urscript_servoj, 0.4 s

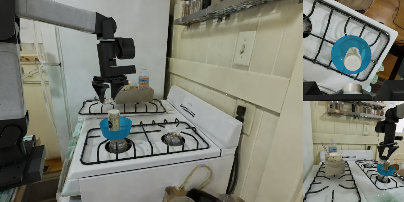R joints 4 94 86 -79 6 82, 293 49 179, 5 -10 -99, -98 -22 -3, 41. Camera 175 -539 367, 44 84 -31, 89 -45 4
servoj([0.0758, 1.6459, 1.5032, -1.3795, 0.1018, 1.4273])
rq_move(115)

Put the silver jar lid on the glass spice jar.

servoj([0.0275, 1.6988, 1.5292, -1.3946, 0.0543, 1.4424])
rq_move(255)
